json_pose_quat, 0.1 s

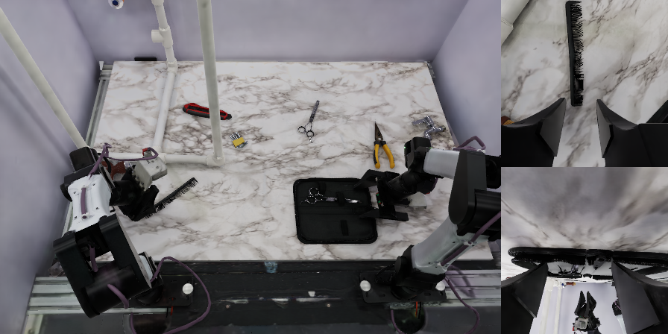R 230 -248 15, 2 39 -92, -100 -2 -3, 84. L 211 324 73, 40 -50 -77, -78 -63 1, 41. Camera -193 82 942, 50 -2 -86, -2 -100 1
{"right": {"position": [0.230, -0.248, 0.015], "rotation": [0.150, -0.703, 0.684, 0.129], "gripper": 0.084}, "left": {"position": [0.211, 0.324, 0.073], "rotation": [0.152, 0.848, -0.405, 0.306], "gripper": 0.041}}

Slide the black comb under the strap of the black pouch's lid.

{"right": {"position": [0.225, -0.253, 0.007], "rotation": [0.129, -0.704, 0.688, 0.125]}, "left": {"position": [0.222, 0.318, 0.048], "rotation": [0.147, 0.849, -0.403, 0.310], "gripper": 0.045}}
